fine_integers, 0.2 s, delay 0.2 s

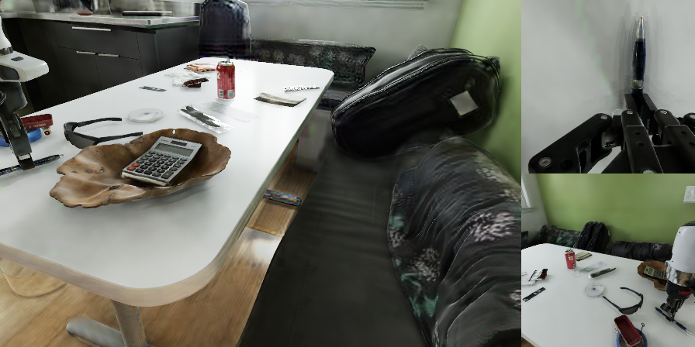R 370 182 18, 1 1 -100, 8 100 1, 12. Camera 274 -522 328, 66 56 -51, 66 -75 4
36964,18179,1846,1256,31344,129,1191

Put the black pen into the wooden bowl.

38627,13745,6535,-3322,31320,-30,0
